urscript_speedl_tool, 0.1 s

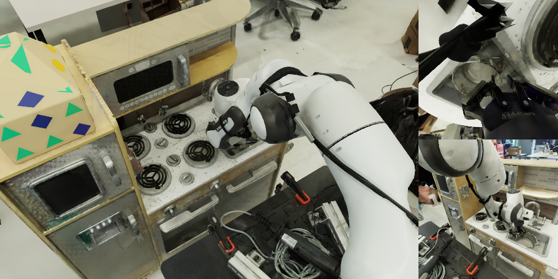R 67 1023 841, 3 97 22, -99 1 11, 35. Camera 1006, 0 78 63, 100 0 0

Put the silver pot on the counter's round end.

speedl(in_tool([0.000, 0.000, 0.000, 0.00, 0.00, 0.00]), a=5)
rq_move(159)
